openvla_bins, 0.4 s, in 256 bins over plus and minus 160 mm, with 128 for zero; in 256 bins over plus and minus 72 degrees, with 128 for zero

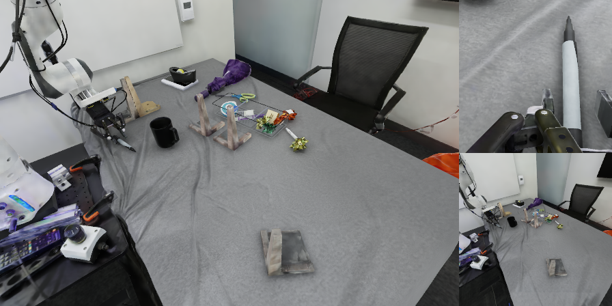R -456 -60 972, 58 80 14, -63 55 -55, 42. Camera 611, -6 -73 -68

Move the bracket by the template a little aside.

127 124 124 129 129 128 162
